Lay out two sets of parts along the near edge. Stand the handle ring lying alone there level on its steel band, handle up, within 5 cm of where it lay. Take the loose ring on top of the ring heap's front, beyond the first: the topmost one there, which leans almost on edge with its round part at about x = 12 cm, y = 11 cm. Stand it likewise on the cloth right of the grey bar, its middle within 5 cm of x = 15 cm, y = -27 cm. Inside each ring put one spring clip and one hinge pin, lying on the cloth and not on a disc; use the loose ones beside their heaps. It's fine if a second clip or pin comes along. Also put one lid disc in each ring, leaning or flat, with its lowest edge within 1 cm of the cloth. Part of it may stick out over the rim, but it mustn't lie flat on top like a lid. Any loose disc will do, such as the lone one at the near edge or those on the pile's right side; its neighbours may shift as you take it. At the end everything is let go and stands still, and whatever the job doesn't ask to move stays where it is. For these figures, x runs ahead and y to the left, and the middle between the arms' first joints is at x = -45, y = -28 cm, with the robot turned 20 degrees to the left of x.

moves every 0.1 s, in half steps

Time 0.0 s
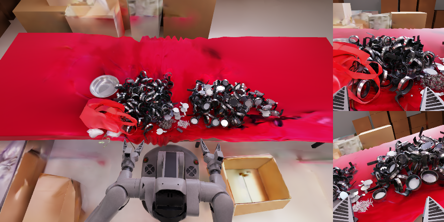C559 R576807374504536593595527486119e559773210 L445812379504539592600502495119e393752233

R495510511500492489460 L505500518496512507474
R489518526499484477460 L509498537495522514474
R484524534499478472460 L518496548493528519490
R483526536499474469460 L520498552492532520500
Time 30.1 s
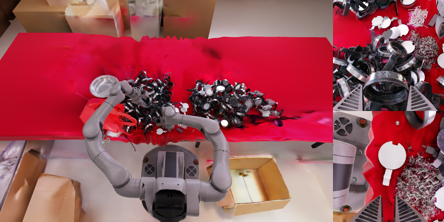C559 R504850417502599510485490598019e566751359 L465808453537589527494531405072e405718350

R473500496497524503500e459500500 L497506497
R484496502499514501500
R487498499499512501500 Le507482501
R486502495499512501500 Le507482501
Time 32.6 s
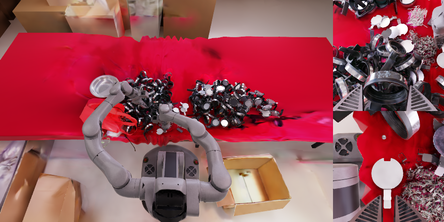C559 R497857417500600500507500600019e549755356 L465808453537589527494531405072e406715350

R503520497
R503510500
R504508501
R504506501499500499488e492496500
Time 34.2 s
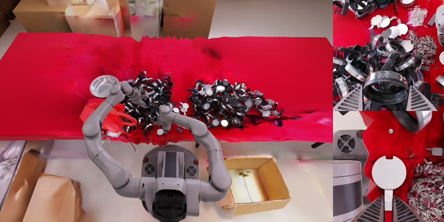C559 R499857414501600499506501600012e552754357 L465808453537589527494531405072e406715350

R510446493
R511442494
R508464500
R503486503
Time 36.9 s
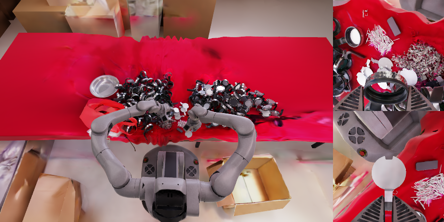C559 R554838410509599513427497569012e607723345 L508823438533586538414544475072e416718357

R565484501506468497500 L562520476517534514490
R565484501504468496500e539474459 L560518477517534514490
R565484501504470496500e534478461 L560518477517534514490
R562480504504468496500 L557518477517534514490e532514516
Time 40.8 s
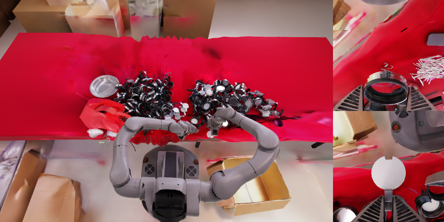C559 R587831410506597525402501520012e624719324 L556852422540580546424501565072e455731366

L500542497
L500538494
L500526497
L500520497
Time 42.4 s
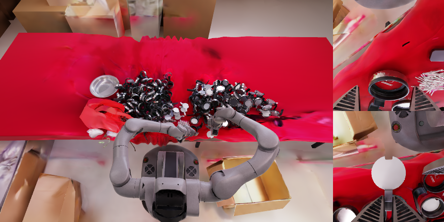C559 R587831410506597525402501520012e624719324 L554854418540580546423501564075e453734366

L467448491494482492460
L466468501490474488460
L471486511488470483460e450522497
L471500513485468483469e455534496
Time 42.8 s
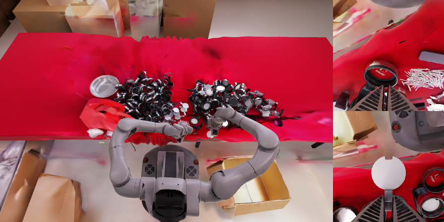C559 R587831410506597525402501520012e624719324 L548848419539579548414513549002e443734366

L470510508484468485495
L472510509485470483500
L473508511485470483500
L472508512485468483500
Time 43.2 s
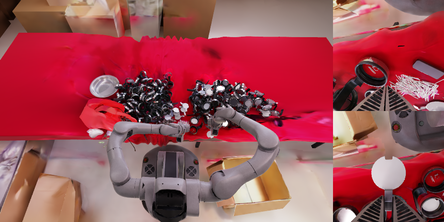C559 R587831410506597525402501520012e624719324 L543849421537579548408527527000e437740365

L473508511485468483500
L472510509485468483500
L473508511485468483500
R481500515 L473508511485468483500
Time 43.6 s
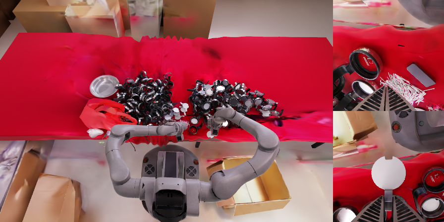C559 R587831410506597524402502520012e624719325 L539850424536579549408540502000e432745363

R463502528 L473508511487468485500
R447502538 L472508509487468485500
R443504540 L472508509485470483500
R440504543 L472510509485470483500
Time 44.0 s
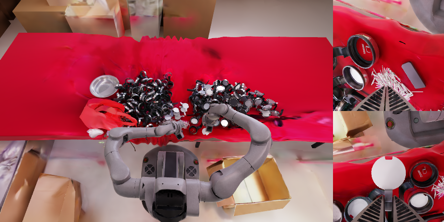C559 R577831417506597524402502519012e617718334 L534851426534580549416549478000e428750361

R440504543 L473508511485468483500
R442506541 L476508511485468483500
R443508540e457522545 L476508511485470483500e484532485
R465506522e475520526 L486506503490482490500e488524489
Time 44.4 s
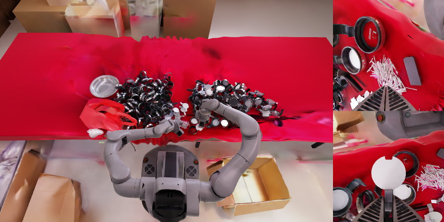C559 R566832425506597525402502519012e609720343 L530851429533581549428555458000e425754359

R476522513 L484514499490484493500
R474526519 L483508503490480490500
R468524522 L483504509493480490500
R476514513 L489506503496490493500
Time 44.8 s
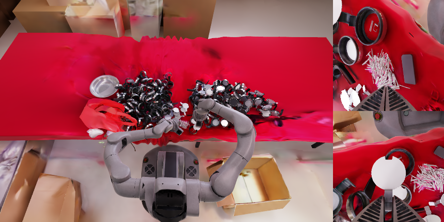C559 R563836428507597524402503519012e605723347 L527852430532581548437556446000e424757357

R482514510 L494502500497492494500
R483514512 L493502502496490496500
R485514510 L494502503494490494500
R488512510 L496502502496492496500
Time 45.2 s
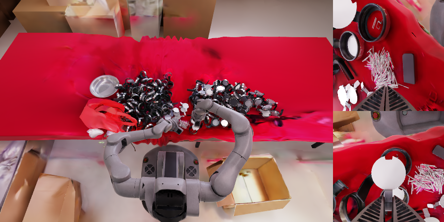C559 R561839430507597524402502519012e603725349 L526852430532582548443557441000e423758357

R488508510 L496502502497494497500
R489506509 L497500500497496497500
R489506509 L496500502498494496500
R490506510 L494500503498494496500
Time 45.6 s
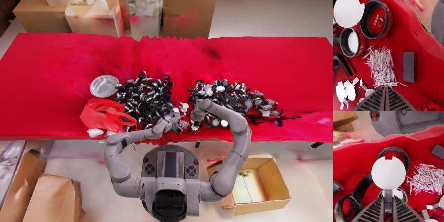C559 R560841431507597524402502519012e601727350 L525853431531582548446557438000e423759356

R490506510 L496502502496496496500
R493504507
R494500506
R494496506
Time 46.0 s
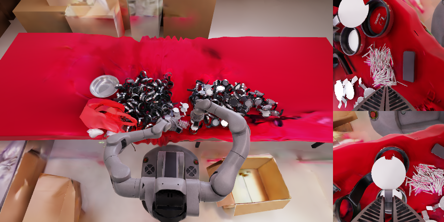C559 R560842431507597524402502519012e600728350 L524853431532582548448557437000e423759356

R494496506
R494496506
R496498504
hold
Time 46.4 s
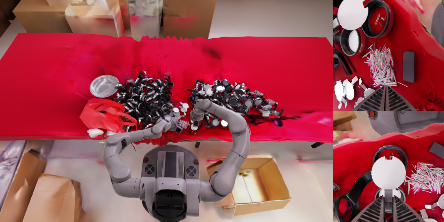C559 R559842432506597524402502520012e600728350 L524853431532582547448557437000e423759356

hold
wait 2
L503498506500498500540
L506496508500498500540
L507494513500500500540
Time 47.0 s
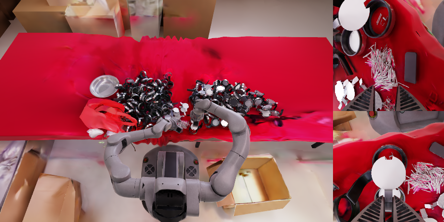C559 R559842432506597524402502520012e600728350 L525853432532582547448557436040e424759356

L506494517501500501525
L509492517501500501515
L510492515500500500505
L506504508
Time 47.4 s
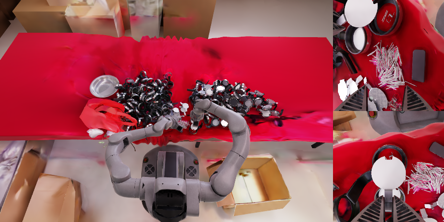C559 R559842432506597524402502520012e600728350 L526852435531582548448557436059e426759357

L503512503
L503514500
L501516496
L500514497
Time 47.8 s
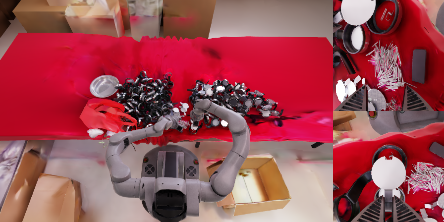C559 R559842432506597524402502520012e600728350 L526854435532582548449557436059e426760357

L501510499
L501506499
L501506499
L501508499
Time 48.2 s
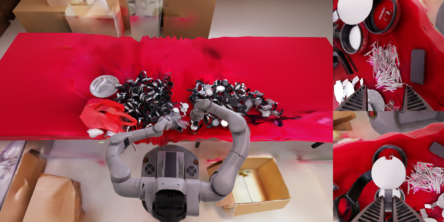C559 R559842432506597524402502520012e600728350 L526856435532582548449557436059e427760357

L501508499
L501508496
L500508494
L498506496
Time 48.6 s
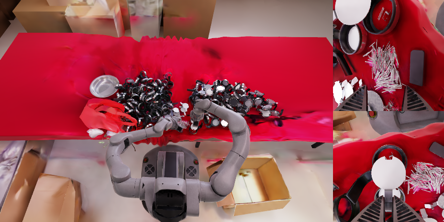C559 R559842432506597524402502520012e600728350 L527856435532582548449557436059e427761357

L498506496
L498506496
L498506496
L498506496
L498506496
L498506496
L498504496
L493504493
L487502493
L479504491
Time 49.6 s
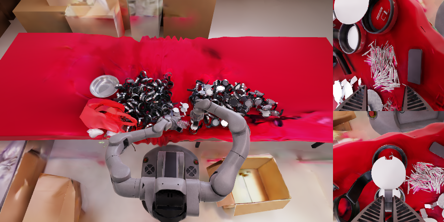C559 R559842432506597524402502520012e600728350 L525856434532582548449557436059e425760356

L474504487
L474504489
L472504495
L482500499
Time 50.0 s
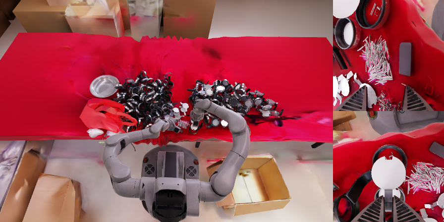C559 R559842432506597524402502520012e600728350 L521856433532582548449557436059e421760355

L493494502
L501486501
L503480503
L500482497500500500460
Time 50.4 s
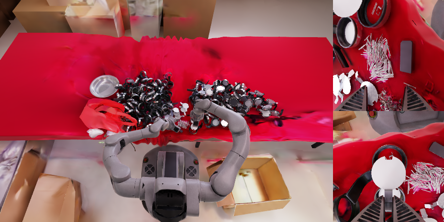C559 R559842432506597524402502520012e600728350 L521854433532582547448557436049e421759355

L496490493500500500460
L490494490501500501461
L490496488501500501485
L490498490
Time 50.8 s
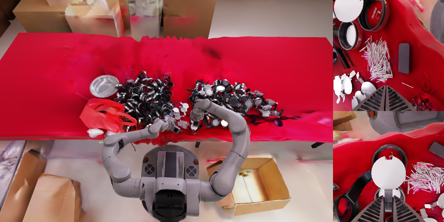C559 R559842432506597524402502520012e600728350 L520853431532582548448557437000e419759354

L491500495
L491500495
L491500492
L490500490
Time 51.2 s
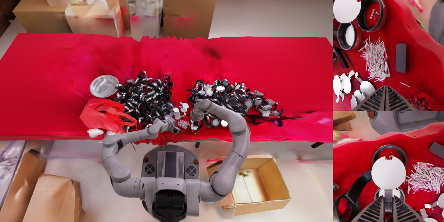C559 R559842432506597524402502520012e600728350 L519852430532582548448557437000e417759354

L491500492
L493500496
L496500499
hold
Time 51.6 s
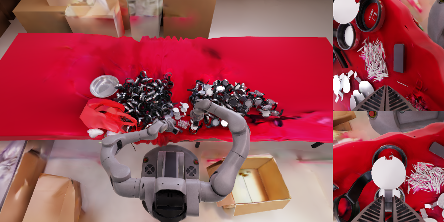C559 R559842432506597524402502520012e600728350 L518852429532582548448557437000e417759353

hold
hold
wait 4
L506516494
L508526488
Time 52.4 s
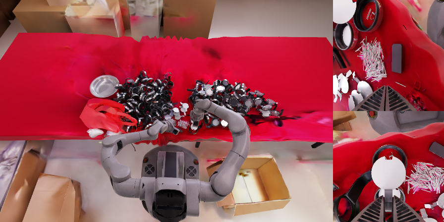C559 R559842432506597524402501520012e600728350 L519854428532582548448557437000e417759353

L508526488
L506520497
L501520501
L501516501
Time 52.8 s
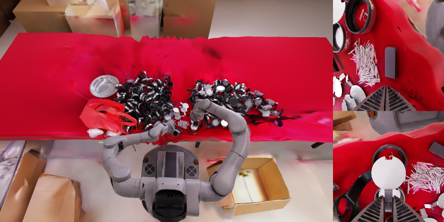C559 R559842432506597524402501520012e600728350 L519858427531582548448557436000e418762353

L503514500
L504512498
L503508500
L503506500
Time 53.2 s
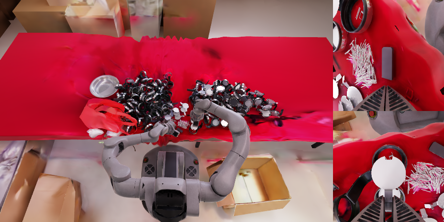C559 R559842432506597524402501520012e600728350 L519860427531582548448557436000e419762353

L503506500
L504506498
L504506498
L503506497
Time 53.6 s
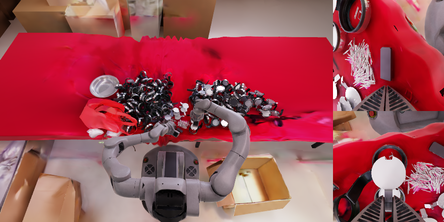C559 R559842432506597524402501520012e600728350 L519861427531582548448557436000e419763353

L500508497
L500506497
L500504497
L500504497
L500504497
L500504497
L500504497
L500504497
L500504497
R500520503 L500502497
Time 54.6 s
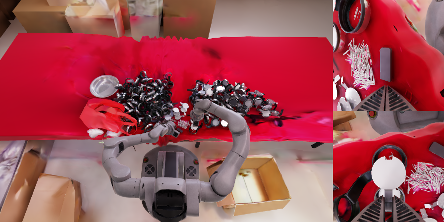C559 R559843432506597524402501520012e600728351 L519861427532582548448557437000e419763353

R500542506 L497502497
R502548504 L494502492
R503544500 L491504486
R506534500 L482504475
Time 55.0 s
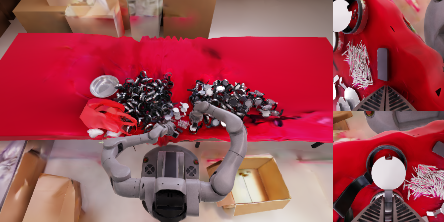C559 R558850433506597525402501520012e598732352 L518861425532582548448558437000e417763351

R507528498 L476504467
R506516500499500499514 L466506463
R504508498499500499512 L459506459
R503504497500500500507 L452504463
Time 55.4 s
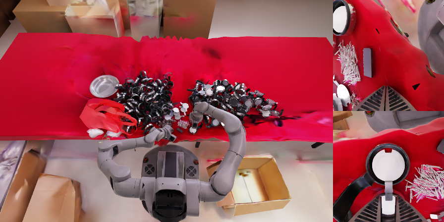C559 R558853434506597525402501520022e598734352 L512861418532582548448558437000e410763347

R503504494 L447506469
R503478491 L441506480
R504452490 L439506486
R500430497501506501500 L439504495
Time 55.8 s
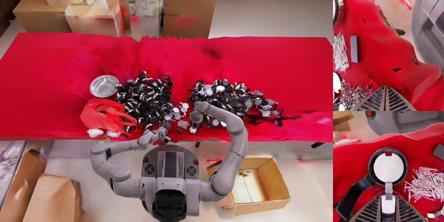C559 R558848431506597524402501520022e599731351 L501861415532581549448558438000e402760342

R494422506502512504500 L442504500
R496444510502510504500e508490494 L462504500
R492474517502520507500e503508500 L462504502e478494477
R489494514502532510500 L452504507
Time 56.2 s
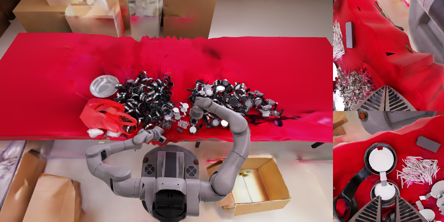C559 R556838434504597525405496532022e600729350 L492861416532581549448558438000e396757337

R485502519500538511500 L441510502
R481506520500538511500 L439506500
R482510522500538511500 L438504496
R481510520502536513500 L439506495
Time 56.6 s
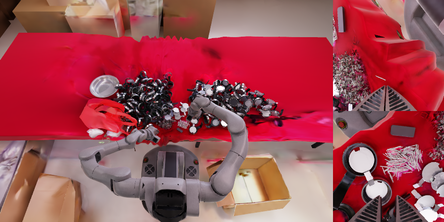C559 R552839439502597525418488556022e598732352 L482861416532581548447558438000e390753332

R482510519502536513500 L448504494
R481510517502538513500 L456504494
R500500500500500500500 L500500500500500500500
R500500500500500500500 L500500500
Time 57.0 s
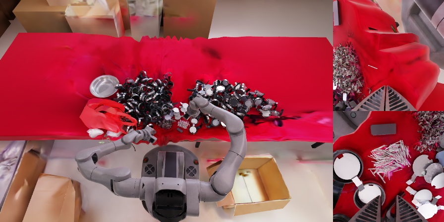C559 R549840442501597525428483567022e597734352 L477861416532581548447558438000e388750329

R499498504500508503500 L523502502
R499498504501506501500 L518500501
L507500501
hold
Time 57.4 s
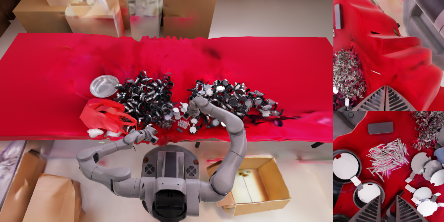C559 R549840442501597526430482569022e597735352 L480861416532581548447558438000e389751330

hold
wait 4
R496502507499512504500 L503486503
R490506513500524508500 L506470506
R486510515502530510500 L526466513
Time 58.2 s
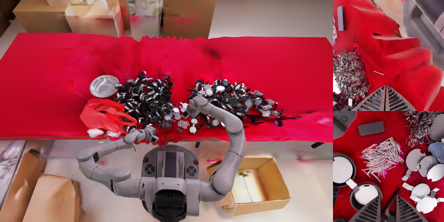C559 R548840444500596526439479576022e596736353 L481859416532582548447557438000e390751331

R483512515500532511500 L543472516499498499500
R479512516500532511500 L556480514
R482512516500532511500 L557482513
R482514516500532511500 L536488509
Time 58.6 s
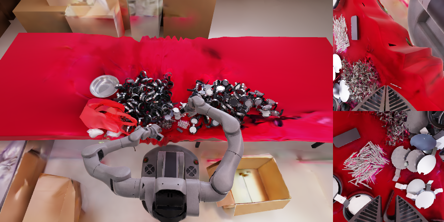C559 R544841448498596527460474588022e592740354 L490856417532582547448557437000e394753336

R483514517500534511500 L513494507
R478520518500532511500 L500498506
R476524519499528510500 L499496504
R482520510499518507500 L499496504
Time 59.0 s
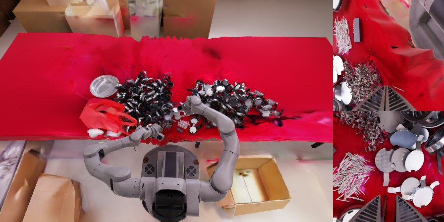C559 R541844452497596528482472594022e587744356 L491855418532582547448557437000e394754336

R485518507500508503500 L499496504
R486518506
R486518506
R487514505499502501500
